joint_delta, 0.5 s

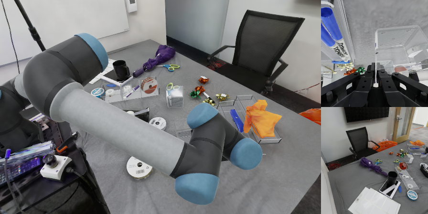R joints -237 -25 44 -68 -48 46, 636 -436 79, 29 77 -57, -90 42 11, 3. Camera 273 -731 613, 39 63 -67, 82 -57 -6

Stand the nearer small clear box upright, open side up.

R499506498499501497532
